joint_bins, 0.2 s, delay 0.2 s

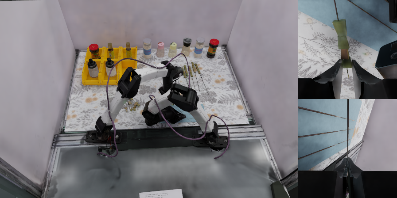R joints 76 125 71 -89 44 60, 137 -152 47, 54 -72 -43, 28 -33 90, 1. L joints -53 130 114 -75 14 91, 259 -50 59, -20 -13 -97, -59 81 1, 16. Camera -593 17 1155, 61 3 -79, 4 -100 0

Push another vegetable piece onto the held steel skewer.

128 128 128 128 128 128 0 128 128 129 127 128 128 83
